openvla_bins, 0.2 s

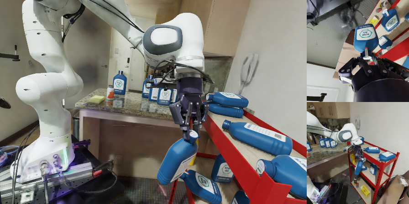R 111 95 439, 2 100 -4, 86 1 51, 37. Camera 342, 15 -95 -27

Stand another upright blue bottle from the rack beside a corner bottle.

123 118 147 128 112 121 1
